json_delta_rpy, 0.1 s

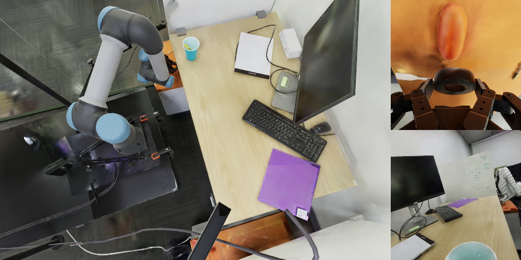R 360 502 -156, 54 12 -83, -8 99 8, 62. Camera 235 -334 1093, 9 26 -96, 94 -33 0

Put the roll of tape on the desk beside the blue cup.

{"arm": {"position": {"x": -9.4, "y": -1.5, "z": 20.9}, "rotation": {"roll": 0.5, "pitch": 5.0, "yaw": 2.0}, "grip": 0.27}}
